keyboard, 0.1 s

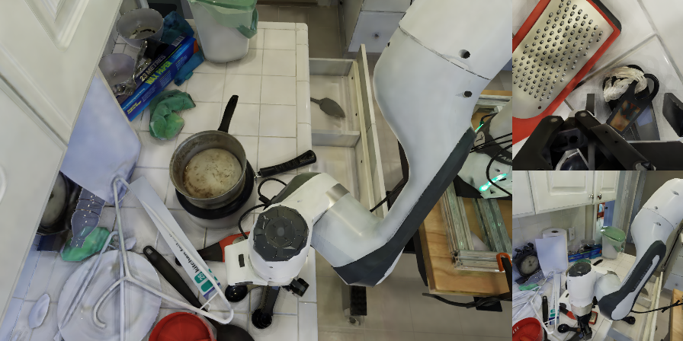R 39 738 123, 2 100 2, 80 -1 -60, 65. Camera 755, 0 89 46, 100 0 0

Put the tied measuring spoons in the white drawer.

> x1
